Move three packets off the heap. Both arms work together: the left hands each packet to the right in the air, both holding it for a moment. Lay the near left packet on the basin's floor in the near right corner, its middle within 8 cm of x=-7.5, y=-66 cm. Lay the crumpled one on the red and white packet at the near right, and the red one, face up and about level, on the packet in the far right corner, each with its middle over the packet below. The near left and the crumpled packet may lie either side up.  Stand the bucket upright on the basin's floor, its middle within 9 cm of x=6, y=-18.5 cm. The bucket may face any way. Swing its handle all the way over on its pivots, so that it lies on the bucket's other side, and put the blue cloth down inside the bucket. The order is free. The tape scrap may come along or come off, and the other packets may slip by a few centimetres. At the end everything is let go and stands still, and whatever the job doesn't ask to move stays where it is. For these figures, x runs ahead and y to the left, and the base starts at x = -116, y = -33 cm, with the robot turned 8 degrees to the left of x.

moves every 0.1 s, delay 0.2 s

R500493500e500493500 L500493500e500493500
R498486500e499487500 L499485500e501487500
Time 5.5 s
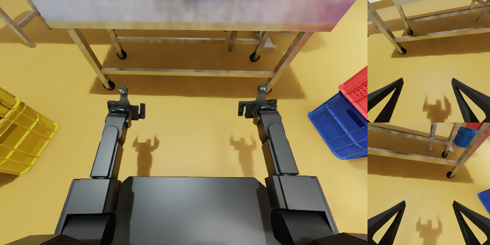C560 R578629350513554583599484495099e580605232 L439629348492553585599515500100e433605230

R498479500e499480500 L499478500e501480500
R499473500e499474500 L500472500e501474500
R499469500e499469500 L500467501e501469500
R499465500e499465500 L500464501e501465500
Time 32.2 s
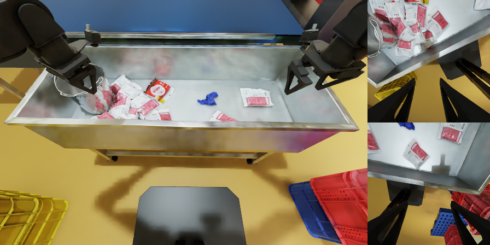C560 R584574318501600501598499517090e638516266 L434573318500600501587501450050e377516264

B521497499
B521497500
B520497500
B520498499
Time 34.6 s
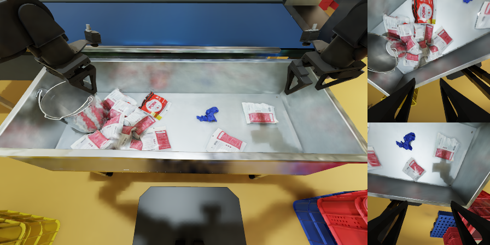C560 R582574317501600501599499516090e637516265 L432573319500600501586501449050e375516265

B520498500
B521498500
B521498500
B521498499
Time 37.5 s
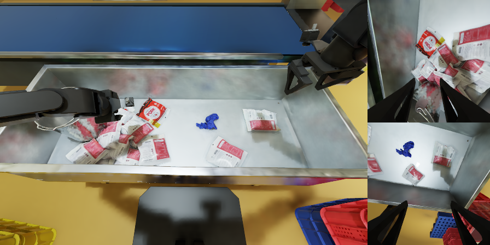C561 R586577318501600501599499517090e641519267 L442615329511585552511550414050e382530270

L503531503507515503500e506520504
L502531504508515503500e506521503
L501532503507514503500
L501528507508515504500
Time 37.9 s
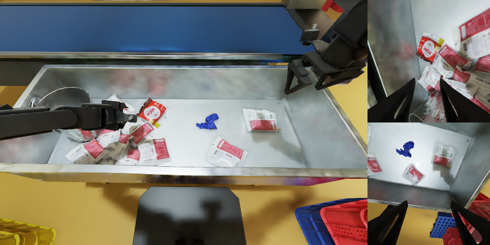C561 R586577318501600501599499517090e641519267 L444626330521579558488561422050e385536272

L502531506507513503500
L502534505505511503500
L502533508503507503500
L502527512501503502500
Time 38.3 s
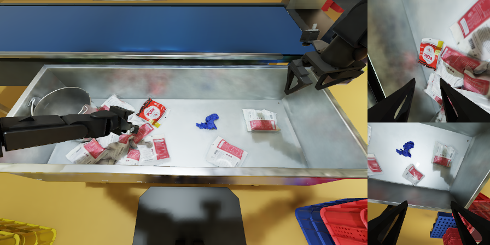C561 R586577318501600501599499517090e641519267 L447636333532572562471570435050e388543275

L503522511501502502500
L502518509
L501516505
L501513504
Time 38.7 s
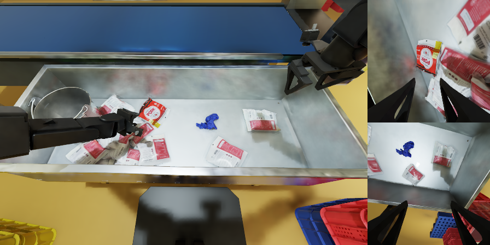C561 R586577318501600501599499517090e641519267 L448645337534570562466571438050e394550279

L501510504
L502509504
L503509503
L503508503
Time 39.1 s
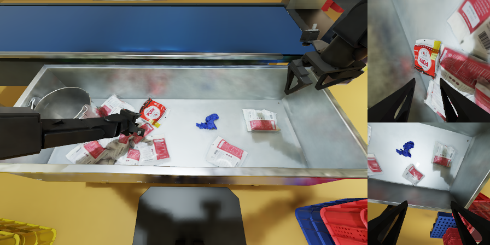C561 R586577318501600501599499517090e641519267 L449649339533571562465571438050e396553281

L503508503
L502505502
L501503501
hold
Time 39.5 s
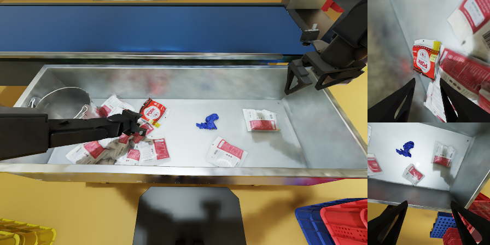C561 R586577318501600501599499517090e641519267 L450651340533571562465571438050e398555282

hold
hold
hold
hold
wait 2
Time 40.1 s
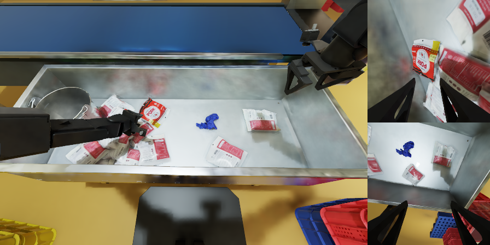C561 R586577318501600501599499517090e641519267 L450652340533571562465570438050e399555282

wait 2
L503508504500498500500
L507515509500497499500
L510520510499497499500
L508518513
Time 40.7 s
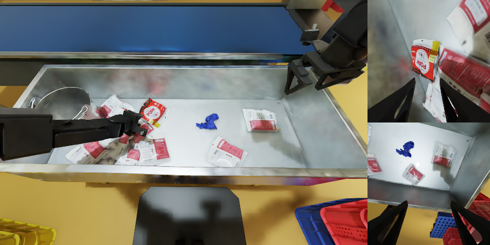C561 R586577318501600501599499517090e641519267 L451654341533571562465570438050e401557283

L503514515
L500512515
L501508513
L501506513
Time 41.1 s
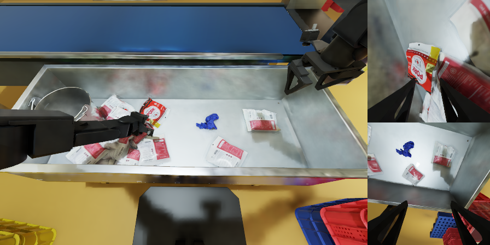C561 R586577318501600501599499517090e641519267 L455662346533571562467570437050e409563286

L504502514
L506501515
L508498516
L509496519
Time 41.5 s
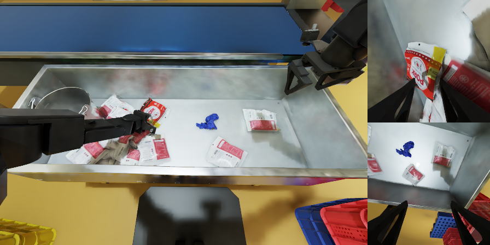C561 R586577318501600501599499517090e641519267 L457665349532571562467570437050e413566288

L510494520
L510494521
L510491523
L510490525502498500500
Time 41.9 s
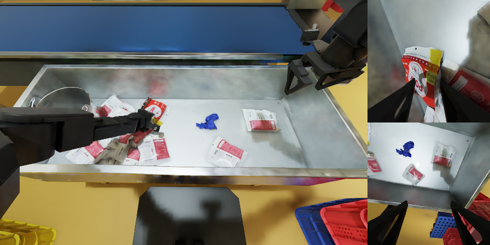C561 R586577318501600501599499517090e641519267 L460667352532572561467569436050e418568290

L505489520502498500500
L501489515
L494489506
L490489501
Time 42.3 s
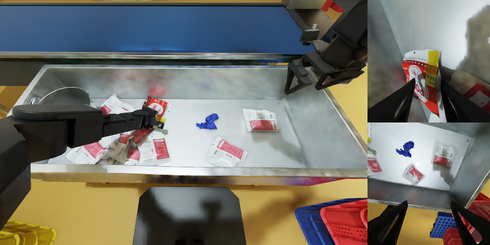C561 R586577318501600501599499517090e641519267 L465667356531573561467568435050e422568292

L490489496
L489489492502498499500
L492487489501494499500e478495488
L496483487500491499500
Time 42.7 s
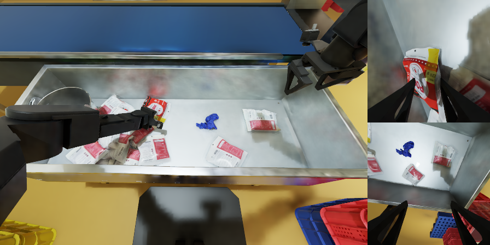C561 R586577318501600501599499517090e641519267 L462666355531572562468570436050e420568291

L501480486500490498500
L502479485500490498500
L504485490500495498500
L504493493
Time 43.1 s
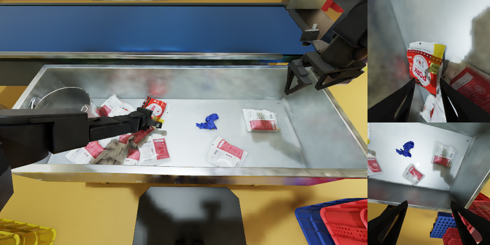C561 R586577318501600501599499517090e641519267 L459659352519571568477571433050e413566287

L500496498
L499496499
L499496499
L498497499
